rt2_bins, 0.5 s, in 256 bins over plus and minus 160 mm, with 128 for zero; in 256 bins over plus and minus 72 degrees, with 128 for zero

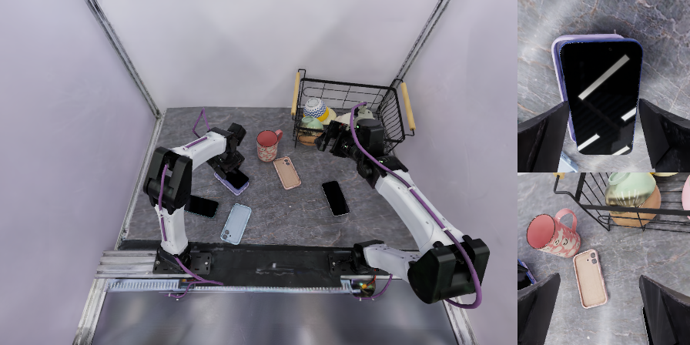R 362 -204 231, 85 24 -46, 5 -92 -38, 85. L 359 163 44, 22 25 -94, 73 -69 -1, 72. Camera -111 14 854, 50 3 -87, 1 -100 -3

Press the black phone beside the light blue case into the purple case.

0 128 128 128 128 128 128 0 128 128 127 128 128 128 162
